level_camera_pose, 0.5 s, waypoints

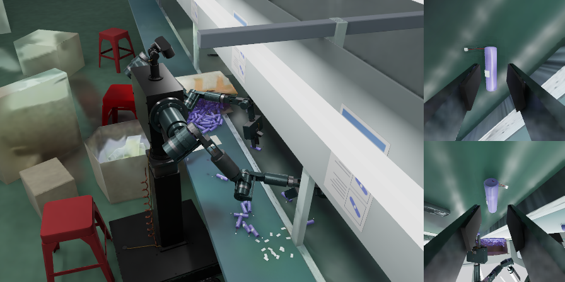R 384 1249 1367, -35 78 52, -84 -1 -55, 32. L 257 1258 1807, 17 98 -11, -55 0 -84, 33. Camera 1269, 0 56 83, 100 0 0
R596812592465578552416499445032 L564814702517598489445500416033

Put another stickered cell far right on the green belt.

R582803585447582523460500408080 L565799702517598489446500416040
